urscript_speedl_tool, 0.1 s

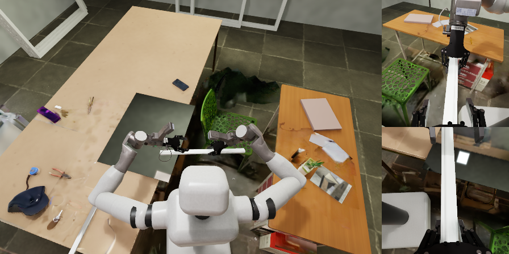R 104 1076 528, -64 77 -1, -2 0 100, 31. L -36 1007 535, 89 44 10, 15 -7 -99, 67. Camera 1288, -1 84 54, 100 1 0

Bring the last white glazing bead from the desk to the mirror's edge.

speedl(in_tool([0.000, 0.000, 0.000, 0.00, 0.00, 0.00]), a=5) # right
rq_move(255) # right
speedl(in_tool([-0.010, 0.024, 0.053, -0.12, -0.34, 0.20]), a=5) # left
rq_move(9) # left
